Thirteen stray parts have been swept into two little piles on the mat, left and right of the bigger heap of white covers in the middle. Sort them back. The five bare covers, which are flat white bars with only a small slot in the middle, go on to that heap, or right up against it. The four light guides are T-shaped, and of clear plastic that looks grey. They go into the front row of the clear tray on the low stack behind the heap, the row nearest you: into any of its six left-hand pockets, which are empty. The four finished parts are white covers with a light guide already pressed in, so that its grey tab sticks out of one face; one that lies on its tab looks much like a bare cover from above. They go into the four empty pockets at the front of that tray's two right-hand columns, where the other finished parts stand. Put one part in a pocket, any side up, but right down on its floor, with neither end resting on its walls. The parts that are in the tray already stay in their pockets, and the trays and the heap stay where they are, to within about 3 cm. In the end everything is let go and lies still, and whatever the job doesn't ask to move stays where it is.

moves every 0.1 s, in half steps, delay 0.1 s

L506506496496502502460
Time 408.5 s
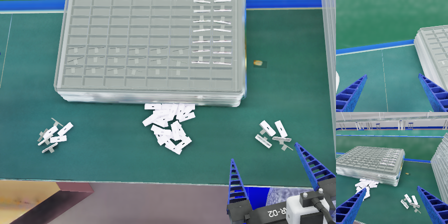C574 R526637272476529593597502524104e540574152 L394642323513562577598500483104e379633218

L511510489494504504460
L534528472483514513460e459490517
L551546454473522520460e448484532
L562552447469528522460
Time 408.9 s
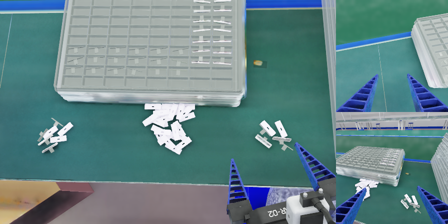C574 R526637272476529593597502524104e540574152 L399647318514570570597505476051e376632220

L564556445467530522476
L564554447467532520492e484484553
L562556445467532518500e482480555
L558556446469534516500
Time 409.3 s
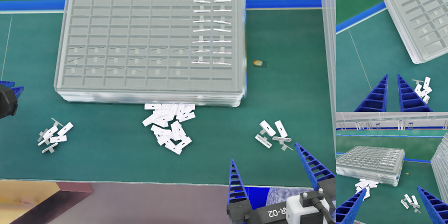C574 R526637272476529593597502524104e540574152 L412658306515587548588510454020e373629230

L562556443467534512500
L560554448469532510500e510484549
L559552450470532508500e504480552
L534536468480522507500
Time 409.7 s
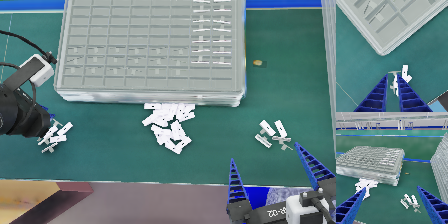C574 R526637272476529593597502524104e540574152 L425670295516596522574503433020e374626239

L519518483490512505500
L507508491496506502500e491490517
L504502496e487490513
L498500502
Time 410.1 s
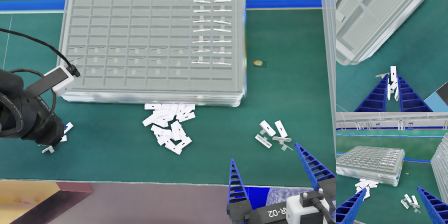C574 R526637272476529593597502524104e540574152 L429673291515598514568500427020e375624243

hold
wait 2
L502504498500498498500
L504508498
L502510496500496500500e483488511
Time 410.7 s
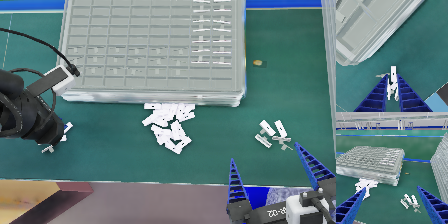C574 R526637272476529593597502524104e540574152 L429674291516598514568500427020e374624244

L502508498e477482520
L498508500
L500510500
L498510500e483486515
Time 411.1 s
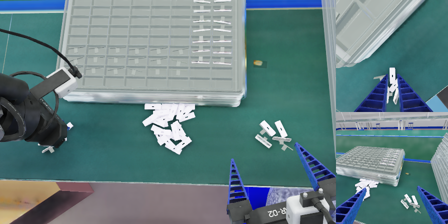C574 R526637272476529593597502524104e540574152 L429675291516598515569500428020e371622246

L498512500e479480518
L496512502
L498510498
L498508498
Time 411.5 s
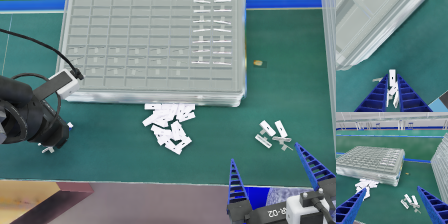C574 R526637272476529593597502524104e540574152 L429677291516598515569500428020e368620247

L498506500e487484517
L498506500e483480521
L496504502
L500504500
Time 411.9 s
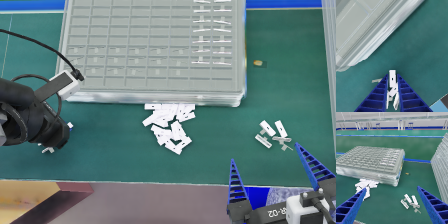C574 R526637272476529593597502524104e540574152 L429679291515598515569500428020e366617249

L500504500
L500504500e493486513
L500504502e491484515
L496506502
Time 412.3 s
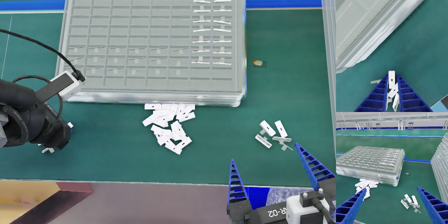C574 R526637272476529593597502524104e540574152 L430679291516598515569500428020e365616250

L500500500
L500500500
hold
hold
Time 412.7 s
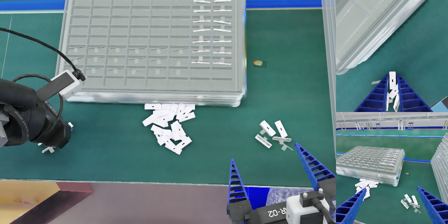C574 R526637272476529593597502524104e540574152 L430679291515598515569500428020e365615251

L500500500500500498488
L500500500500500498488
L498500500500500500494
hold
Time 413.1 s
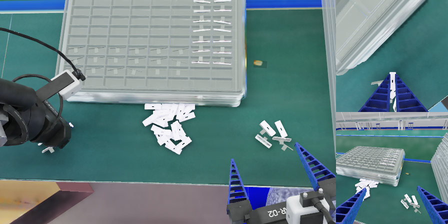C574 R526637272476529593597502524104e540574152 L430679291516598515569499428011e365615251

hold
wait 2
R502510502494504498460 L500494500
R502520504490506497460 L500488500
R503548508474514496460 L512472501502502498500
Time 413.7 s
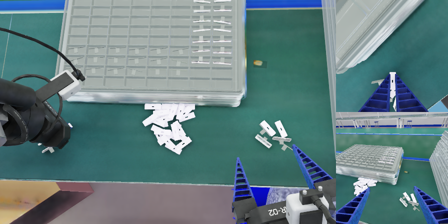C574 R527639272478532592598502522081e541574153 L429679291516598514569500428011e365615252

R507576512457524493471 L524460502
R501578516450528496484 L564456501505508492500e525482536
R499574518448528498495 L596458501507514487500e541482541
R499564520446516498500 L614472498509518487500
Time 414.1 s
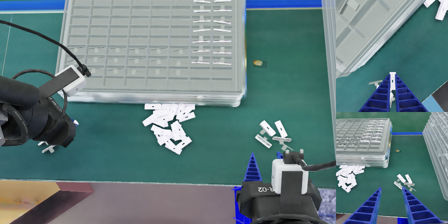C574 R530655273497561579600502502043e550579164 L438671291520597516567499425011e369613256

R501558520446508500500 L618484498509516485500
R510542525448524502500 L618494496509516487500
R514538521448546504500 L616498498509516487500
R510522527451550510500 L618502496509516487500
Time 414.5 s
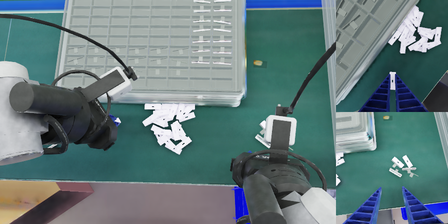C574 R531668275507588547598502482043e563589193 L462668290531593519557498418011e382614260

R508516526449552518500 L614508498511514487500
R514514527473552510500 L596512497509512489500
R514516525494550500500 L574516497508510493500e543488511
R505518508498532500500 L540510499504506498500e521482517
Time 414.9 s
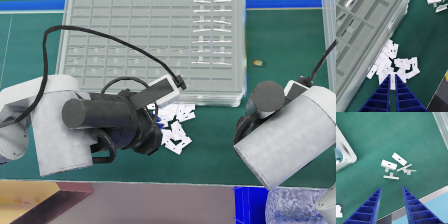C574 R533672279511598518584500446043e560600215 L484670290541588522549499413011e394614261

R502510506500518500500e503494512 L514506499
R502504500500508500500e509486507
hold
hold
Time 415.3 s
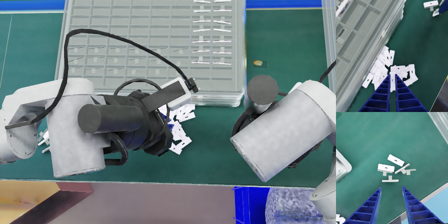C574 R534674280513598516577500436043e559601217 L487671290542588522547500412011e397613262

hold
hold
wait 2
R500504504
R502506506 L500502500
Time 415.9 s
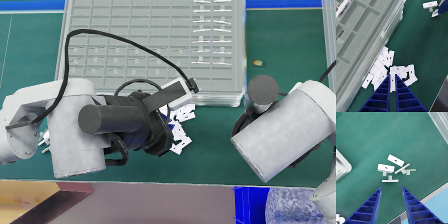C574 R534674280513598516577500436043e559601217 L488671290542588522547500412011e397612262

R503506510 L500504500
R501506510 L500504500e493488513
R499506510e505490512 L500504500e493484515
R498504506e507486510 L496504504
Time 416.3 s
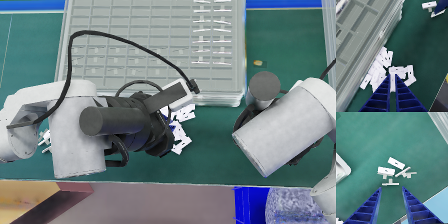C574 R534675281513598516577500436043e559601218 L488672290542588522547499412011e397612263

R504504502 L498504500
R500508500 L498506500
R500510500 L498506500e495488510
R498510500 L498506500e493486513
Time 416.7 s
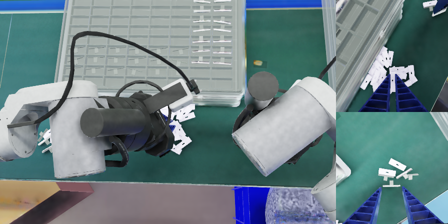C574 R535676282513598516577500437043e560600219 L488672289542588522547499412011e397610264

R498510500 L496506504
R500510500 L496506502
R500512500 L496506502
R498510500 L498506500
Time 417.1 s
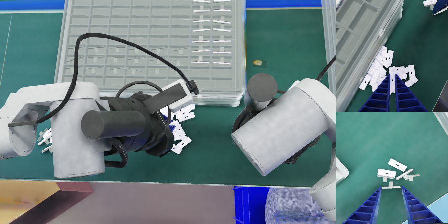C574 R535678282513598516577500437043e559600219 L488673290542588522547500412011e396609266

R498508500 L498504500e497488510
R498506500 Le497486512
R498504500 L496500504
R498506500
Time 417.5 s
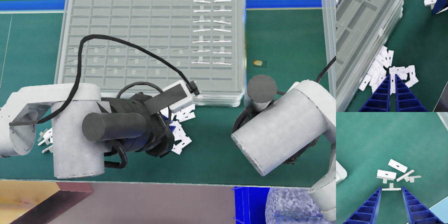C574 R535679282513598516577500436043e559601219 L488674290542588522547500412011e396607267

R498506500
R500500500 L500500500
hold
hold
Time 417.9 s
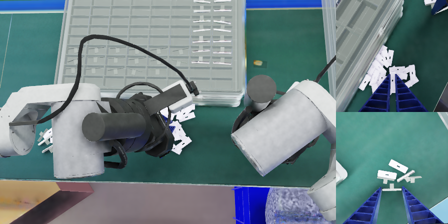C574 R535679282513598517577500437043e559601219 L488674290542588522547500412011e396607267

hold
R500500500500500500486 L500492500500500500508
R500500500500500500486 L500484500500500500508
R500500500500500500492 L502488500500500500505
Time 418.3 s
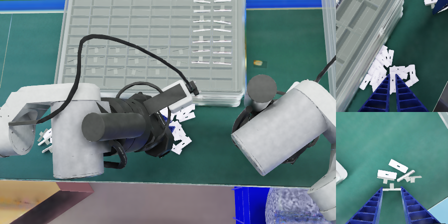C574 R535679282513598516577500437037e559601219 L487674290542588522547500412012e396607267

R500500500500500500495 L502494500
R500500500500500500495
R500500500500500500495
R500500500500500500505
R500484502 L500494498500500498495
R498466502 L498490498500500498495
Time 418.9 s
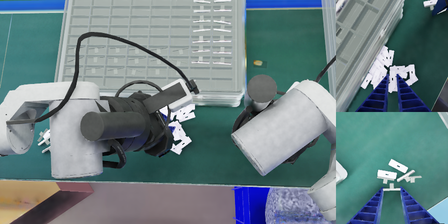C574 R535679282513598516577500436035e559600219 L488672290542588522547500412017e395607268

R488430523502488500500 L462482495498500500500
R479404538502480500500 L431474489498498502500
R468392558502472500500 L397476483
R461396567502464500500e502440582 L378480475498500502500
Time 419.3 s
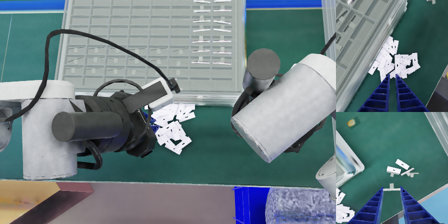C574 R531664286511598516583500444035e560596225 L477668288541588522548500412013e385605268

R459428571502464500500e496444579 L364498474
R463462571502464498500 L368508473498498502500
R456488565500464500500 L366524471
R456496565502464500500 L368530473498500502500e382480422
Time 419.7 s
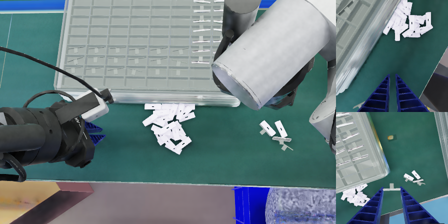C574 R523652300506598519595500469035e558588240 L449668284539589522549500413013e360602261

R460506561502466500500e473484550 L370532473e394474417
R460512561502468500500e473482548 L376530475498498502500
R479512542502478498500 L415522484
R484512523500488500500 L453512489
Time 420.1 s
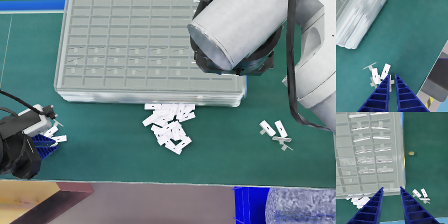C574 R515653312502598521600500493035e553587250 L424674280537590522549500413013e340595247

R495508508 L484504495
R496502504 L494502498
hold
hold
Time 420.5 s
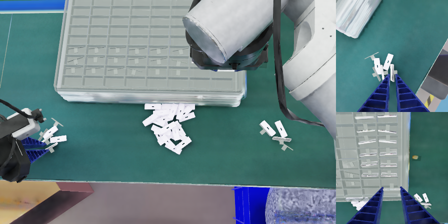C574 R514655313501598521600500496035e551587252 L420675279537590521550500413013e336593244

hold
R496502500 L502502500500500500508
R494504498 L502504498498500500508
R492506497 L502504498498500500505
R492508495 L502504498
R494506494 L502504496
